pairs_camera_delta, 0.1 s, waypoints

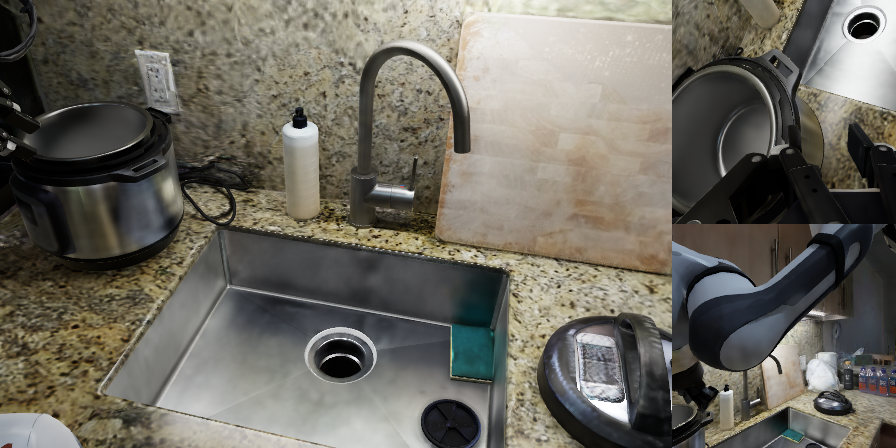R -387 -107 740, 53 38 76, 18 82 -54, 40. Camera 787, 0 -81 -59

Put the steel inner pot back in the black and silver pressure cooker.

done
